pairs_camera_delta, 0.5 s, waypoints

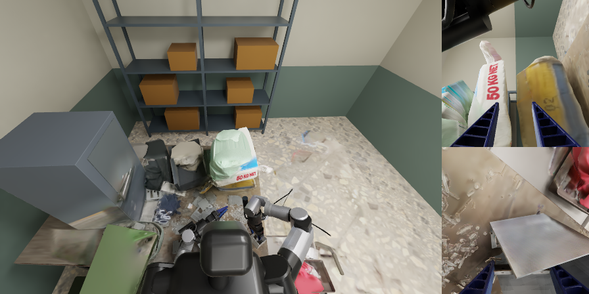R 233 590 1097, 20 85 48, 54 31 -78, 58. L 37 398 1071, 82 -41 40, -1 69 73, 38. Camera 1253, 1 -69 -72

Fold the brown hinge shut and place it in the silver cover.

R: position x=+3 y=+20 z=+13 rotation rx=-0.4 ry=+0.4 rz=+0.2 grip=+15 | L: rotation rx=-0.1 ry=-0.1 rz=+0.0 grip=+1
